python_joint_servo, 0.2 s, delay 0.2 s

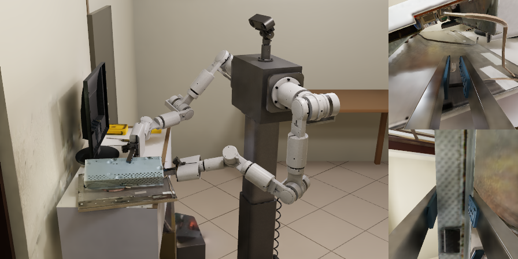R joints -49 89 60 -52 90 42 9, 616 37 79, 43 87 -25, -4 -26 -96, 30. L joints -87 -93 147 -109 -128 -45 134, 502 61 27, 90 -38 -21, -38 -92 0, 12. Torso joints 396. Base. Camera 906 1735 849, -30 -89 -34, -95 32 0
right.servo_j([-0.861, 1.552, 1.044, -0.908, 1.568, 0.740, 0.159])
right.gripper.move(0.030)
left.servo_j([-1.525, -1.621, 2.563, -1.898, -2.229, -0.791, 2.338])
left.gripper.move(0.012)
torso.move(0.396)
base.move(0.000, 0.000, 0.000)

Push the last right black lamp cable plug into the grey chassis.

right.gripper.move(0.000)
left.servo_j([-1.520, -1.622, 2.560, -1.888, -2.217, -0.778, 2.328])
left.gripper.move(0.013)
base.move(0.000, 0.000, -0.001)
